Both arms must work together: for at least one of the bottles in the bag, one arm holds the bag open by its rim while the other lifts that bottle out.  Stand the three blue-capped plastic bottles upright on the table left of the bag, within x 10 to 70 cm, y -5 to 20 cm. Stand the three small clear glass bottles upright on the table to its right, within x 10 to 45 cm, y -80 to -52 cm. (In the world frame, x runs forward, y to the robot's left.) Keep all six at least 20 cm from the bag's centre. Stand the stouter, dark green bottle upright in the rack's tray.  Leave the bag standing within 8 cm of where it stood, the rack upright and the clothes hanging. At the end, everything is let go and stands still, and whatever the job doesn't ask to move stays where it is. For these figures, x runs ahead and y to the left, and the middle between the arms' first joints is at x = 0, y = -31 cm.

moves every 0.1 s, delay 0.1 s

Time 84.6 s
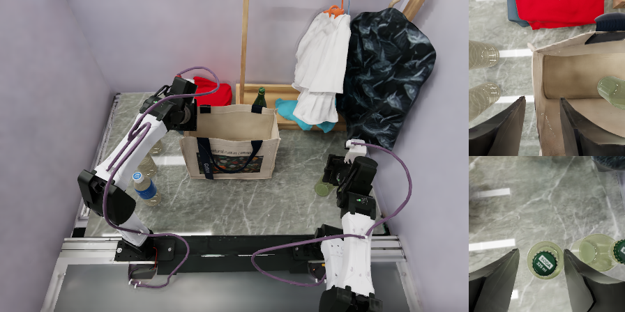C560 R589698359507552585600498494056 L461682389498578562600504498015

R455449502499469496500 L498496500501499499484
R444462499497465497495 L495496499501499499494
R436470497495463497495 L495496499
R437473496495464498492 L494497498
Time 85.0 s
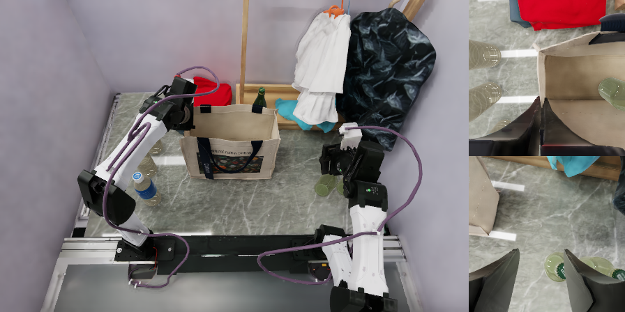C560 R575682361482551584597494525052 L460682390497578563600504500003

R437472496495465498495 L494497499
R438471498496466498500 L495497498
R438471500497466498500 L496497499
R438474505497466498500 L497497499
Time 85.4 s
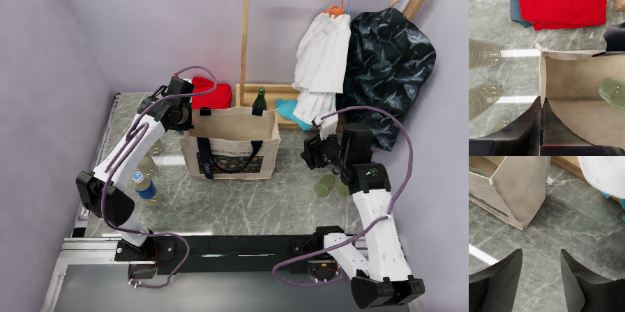C560 R556674362455556569581493558048 L459682389498578563600503500003

R439474511498466498500 L497497499
R441477519498465498500 L497497499
R442480525498465499500 L497497499
R444488528498464499500 L497497499
